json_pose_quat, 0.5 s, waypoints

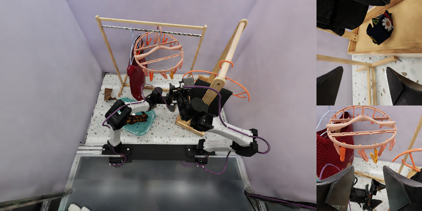R 239 -84 479, 97 18 13, 18 -98 2, 51. L 344 -136 179, 11 -97 -22, -57 12 -81, 78. Camera -169 8 973, 49 0 -87, 1 -100 1
{"right": {"position": [0.239, -0.084, 0.479], "rotation": [0.061, -0.655, -0.069, -0.750], "gripper": 0.051}, "left": {"position": [0.344, -0.136, 0.179], "rotation": [0.146, 0.268, -0.732, 0.609], "gripper": 0.078}}

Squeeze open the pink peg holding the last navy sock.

{"left": {"position": [0.344, -0.118, 0.195], "rotation": [0.154, 0.325, -0.712, 0.603], "gripper": 0.079}}
